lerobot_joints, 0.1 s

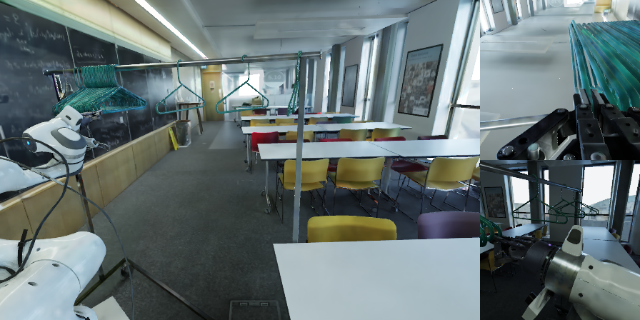R joints -48 -74 78 -106 17 190 56, 356 690 649, 84 50 20, -52 86 2, 8. Camera -21 -535 731, 70 65 -29, 67 -74 -3
{"j1.pos": -48.2, "j2.pos": -73.8, "j3.pos": 77.8, "j4.pos": -105.9, "j5.pos": 17.0, "j6.pos": 189.7, "j7.pos": 56.3, "grip.pos": 9}

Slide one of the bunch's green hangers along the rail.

{"j1.pos": -49.2, "j2.pos": -73.1, "j3.pos": 78.1, "j4.pos": -104.4, "j5.pos": 15.8, "j6.pos": 189.5, "j7.pos": 55.6, "grip.pos": 0}
